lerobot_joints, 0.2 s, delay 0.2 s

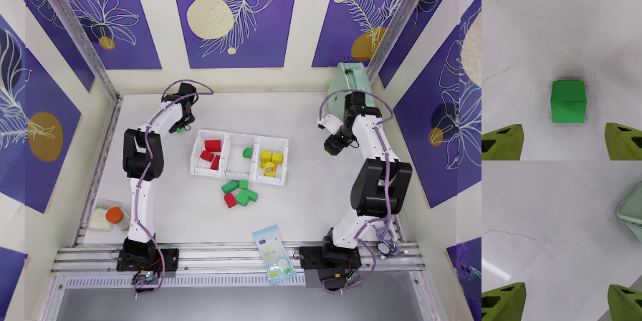R joints -8 98 82 -57 0 -51, 376 -366 131, 27 -5 -96, 65 -73 22, 56. L joints -13 134 115 -51 -23 -46, 535 251 63, 39 32 -86, 61 -79 -2, 55. Camera -164 -11 946, 50 0 -86, -1 -100 -1
{"right_j1.pos": -8.3, "right_j2.pos": 98.4, "right_j3.pos": 82.3, "right_j4.pos": -57.2, "right_j5.pos": 0.4, "right_j6.pos": -51.0, "right_grip.pos": 60, "left_j1.pos": -13.1, "left_j2.pos": 134.1, "left_j3.pos": 114.7, "left_j4.pos": -50.6, "left_j5.pos": -23.2, "left_j6.pos": -45.5, "left_grip.pos": 59}

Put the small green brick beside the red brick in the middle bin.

{"right_j1.pos": 12.2, "right_j2.pos": 86.4, "right_j3.pos": 72.0, "right_j4.pos": -64.7, "right_j5.pos": 3.3, "right_j6.pos": -66.4, "right_grip.pos": 61, "left_j1.pos": -13.4, "left_j2.pos": 134.8, "left_j3.pos": 100.9, "left_j4.pos": -28.0, "left_j5.pos": -28.6, "left_j6.pos": -42.3, "left_grip.pos": 60}
